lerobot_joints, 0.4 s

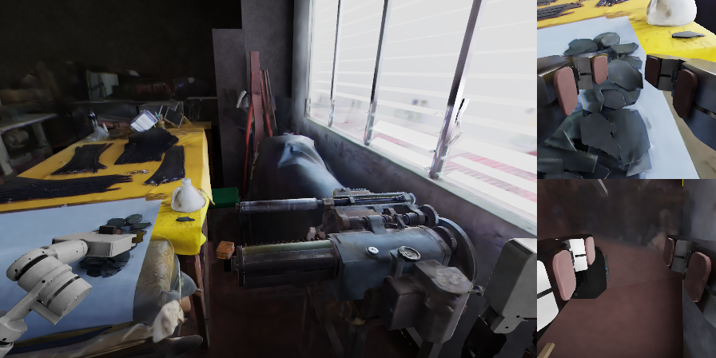R joints 3 34 27 -102 99 119 49, 363 -446 77, 0 0 -100, -5 -100 0, 101. L joints -112 -68 118 -110 9 68 -34, 836 514 60, 89 12 -45, 5 -99 -15, 51. Torso joints 178. Base. Head 0 23. Camera 49 0 599, 92 0 -38, 0 -100 -1
{"right_j1.pos": 3.5, "right_j2.pos": 33.5, "right_j3.pos": 27.3, "right_j4.pos": -102.3, "right_j5.pos": 99.4, "right_j6.pos": 118.6, "right_j7.pos": 49.5, "right_grip.pos": 100, "left_j1.pos": -111.7, "left_j2.pos": -67.6, "left_j3.pos": 117.8, "left_j4.pos": -110.0, "left_j5.pos": 8.9, "left_j6.pos": 68.0, "left_j7.pos": -34.0, "left_grip.pos": 50, "t1.pos": 177.8, "forward.pos": 0.0, "left.pos": 0.0, "turn_left.pos": 0.0, "pan.pos": 0.0, "tilt.pos": 22.6}

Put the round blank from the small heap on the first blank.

{"right_j1.pos": 3.5, "right_j2.pos": 33.5, "right_j3.pos": 27.3, "right_j4.pos": -102.3, "right_j5.pos": 99.4, "right_j6.pos": 118.6, "right_j7.pos": 49.5, "right_grip.pos": 100, "left_j1.pos": -111.7, "left_j2.pos": -67.6, "left_j3.pos": 117.8, "left_j4.pos": -110.0, "left_j5.pos": 8.9, "left_j6.pos": 68.0, "left_j7.pos": -34.0, "left_grip.pos": 49, "t1.pos": 177.8, "forward.pos": 17.5, "left.pos": 2.1, "turn_left.pos": -0.7, "pan.pos": 0.0, "tilt.pos": 22.6}
